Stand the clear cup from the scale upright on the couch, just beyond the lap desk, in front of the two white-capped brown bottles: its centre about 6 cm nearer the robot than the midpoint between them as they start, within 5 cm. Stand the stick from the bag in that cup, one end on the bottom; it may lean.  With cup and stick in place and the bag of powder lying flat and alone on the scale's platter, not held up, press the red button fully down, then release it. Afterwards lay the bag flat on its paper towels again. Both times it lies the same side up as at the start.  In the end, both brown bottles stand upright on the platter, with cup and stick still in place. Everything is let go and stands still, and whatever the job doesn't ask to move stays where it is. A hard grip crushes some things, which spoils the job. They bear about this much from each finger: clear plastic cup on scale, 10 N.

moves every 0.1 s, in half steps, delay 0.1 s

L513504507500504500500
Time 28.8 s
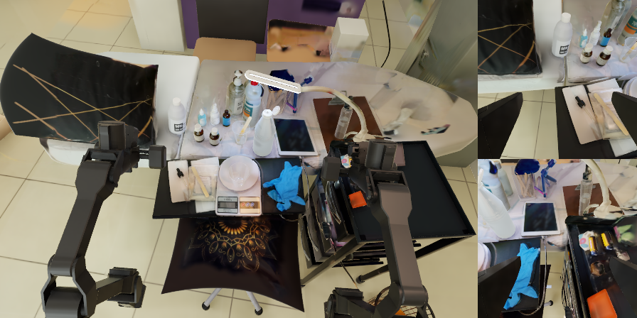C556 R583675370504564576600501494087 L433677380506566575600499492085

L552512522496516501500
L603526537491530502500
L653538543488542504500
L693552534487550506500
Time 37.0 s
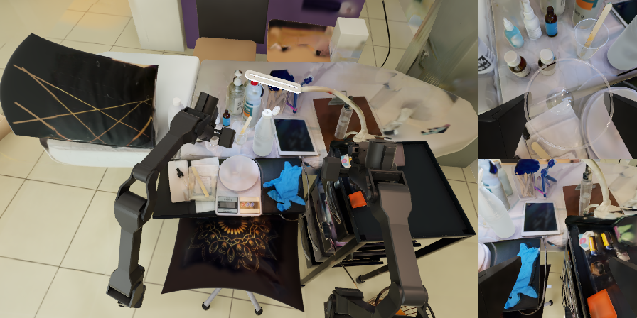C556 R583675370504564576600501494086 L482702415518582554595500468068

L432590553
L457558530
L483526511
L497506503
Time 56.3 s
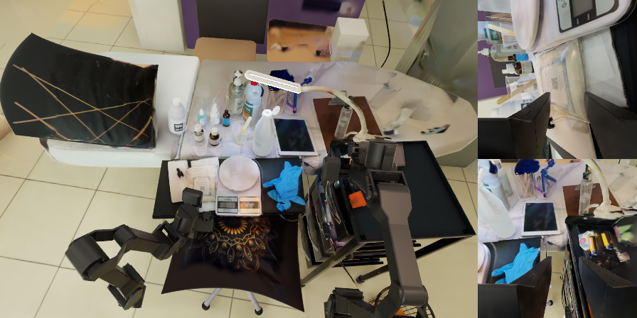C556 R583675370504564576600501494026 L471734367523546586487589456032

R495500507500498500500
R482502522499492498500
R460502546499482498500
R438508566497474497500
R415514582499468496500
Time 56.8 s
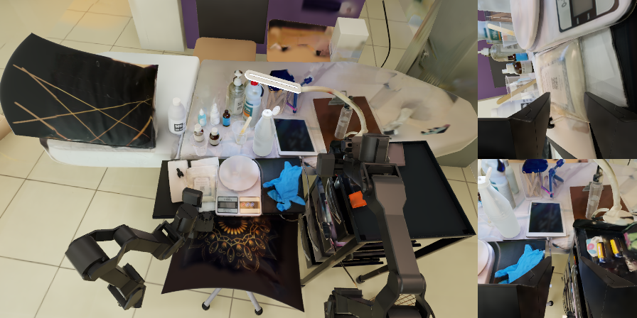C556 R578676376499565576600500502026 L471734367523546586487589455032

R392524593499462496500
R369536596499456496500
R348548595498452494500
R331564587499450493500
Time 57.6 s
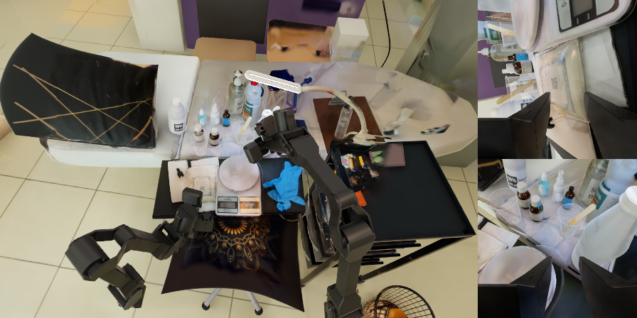C556 R518700407460569561580493560026 L471734367523546586487589455032

R333598497502460496500
R355590487500464497500
R381576481502470499500
R415558481502478499500
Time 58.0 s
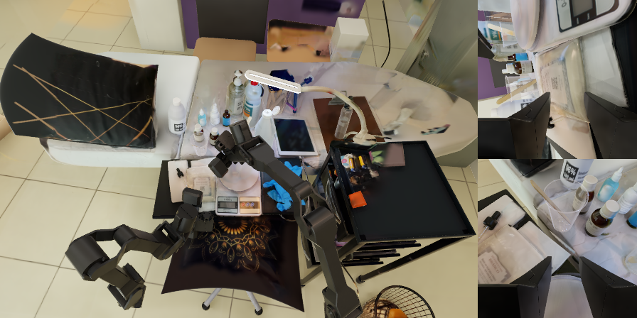C556 R486720406447570548560491579026 L471734367523546586487589455032

R449534485502486499500
R482510497
R497498503
hold
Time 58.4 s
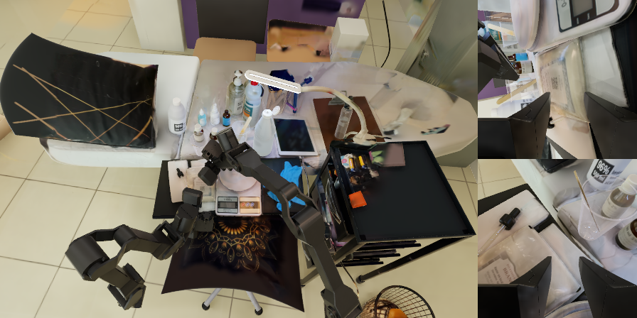C556 R477727404444570544553490584026 L471734367523546586487589455032

hold
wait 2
R497500500 L500504503
R496506501500496500500 L501506504
R496508501499494498500 L501506504
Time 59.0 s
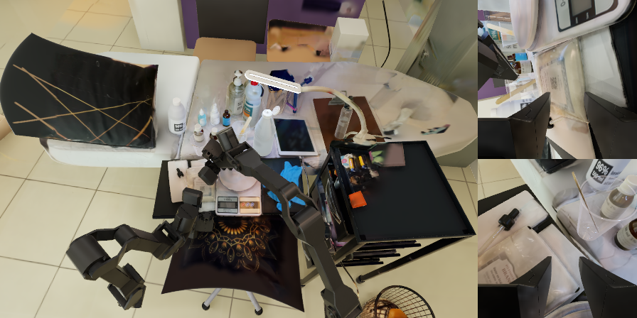C556 R477727404444570544553490584026 L471735367522546586487589455032

R494506499499492498500 L501506504
R496506501499492498500 L501506504
R496506501500494500500 L502506506
R497504503500494500500 L502508506
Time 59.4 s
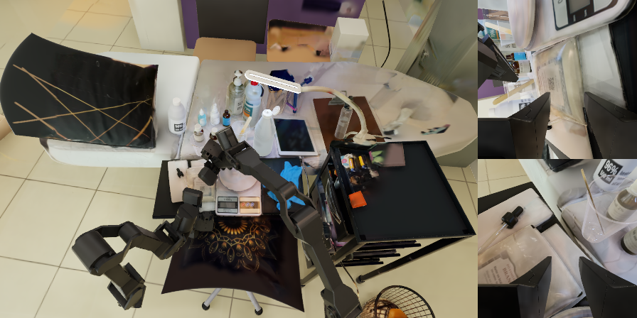C556 R476728404442571540549491587026 L471736368522546586488589455032

R496508501499494498500 L502506506
R496508501500494497500 L503508503
R496506501500494497500 L501506502
R494506502499492498500
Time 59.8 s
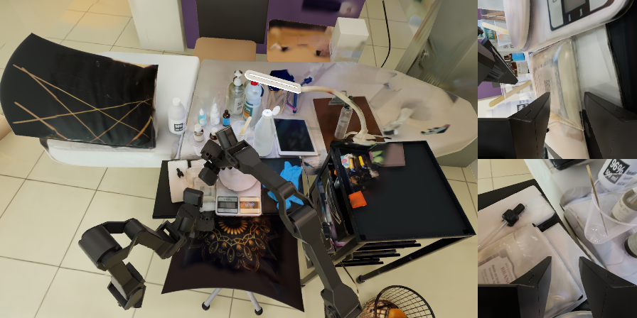C556 R475729404441572538545490589026 L471738369522546586488589455032

R496508501499492498500 L500502500
R496508501500492500500
R497508503500492500500 L500502500
R494506502499492498500 L501502502
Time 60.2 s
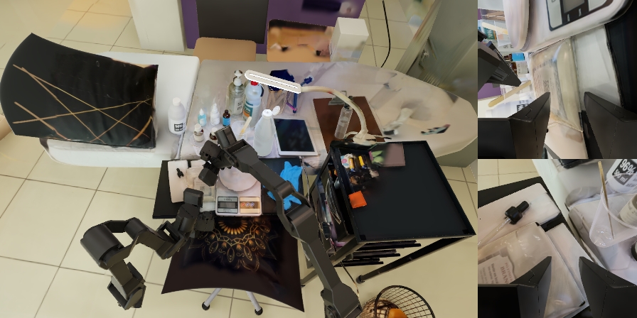C556 R474731404440572534539490591026 L471738369522546586488589455032

R496506501499494498500
R500500500500500500500 L500500500
R500500500
hold
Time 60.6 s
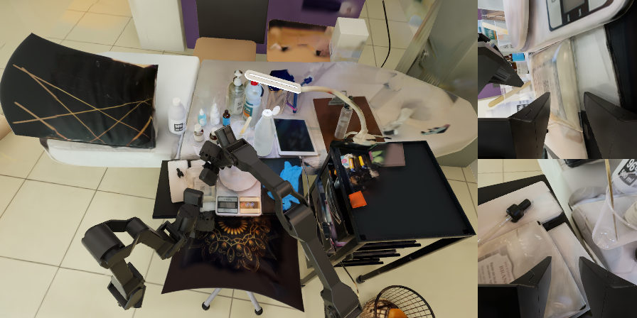C556 R473732404439573532537490593026 L471738369523546586488589456032

hold
hold
R500504500499498498500
R500508500
R500506500
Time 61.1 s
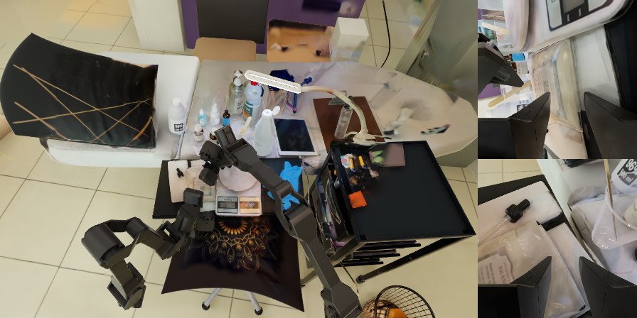C556 R473732405439573531537491593026 L471738369523546586488589456032

R500508500
R498508501
R498506501
R500506500
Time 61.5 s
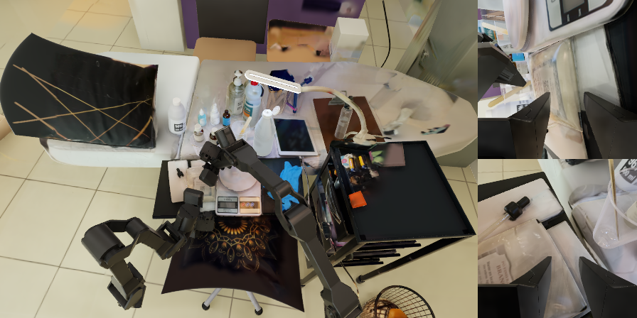C556 R473733405439573531536491593026 L471738369522546586488589456032

R499508498
R500506500
R499506498500498500500
R499510498
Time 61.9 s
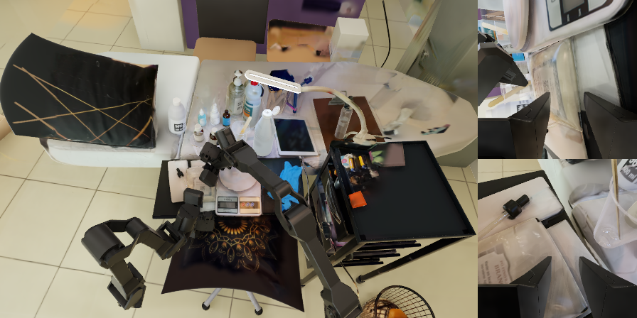C556 R473734405439573532536490593026 L471738369522546586488589456032

R500510500
R500510500
R499510498499498498500
R499514498
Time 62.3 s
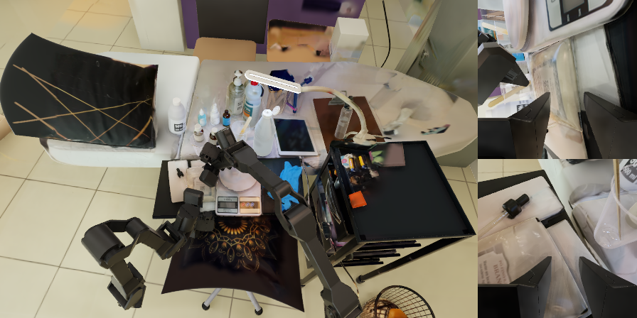C556 R473735405438572531536490593026 L471738369522546586488589456032

R500500500500500500500
R500500500
R500506500
hold
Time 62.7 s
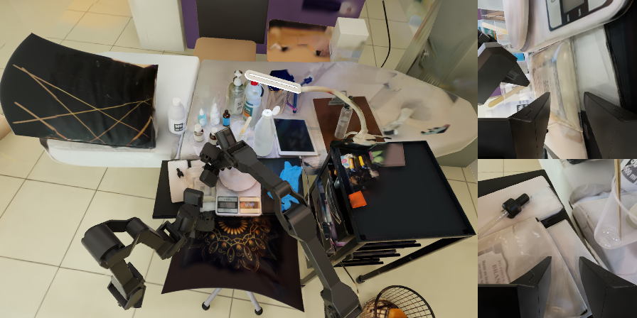C556 R473735405438572531535490593026 L471738369522546586488589456032

R500504500
R500504500 L500498503
R502508499 L498496507
R502506499 L501494507
